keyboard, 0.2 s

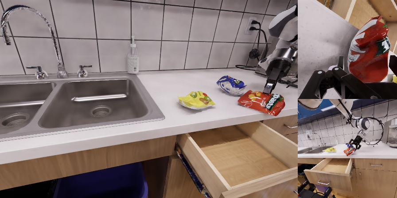R 502 241 551, -46 74 -49, -52 -67 -52, 76. Camera 469, 2 45 89, 100 -5 0

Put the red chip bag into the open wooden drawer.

-
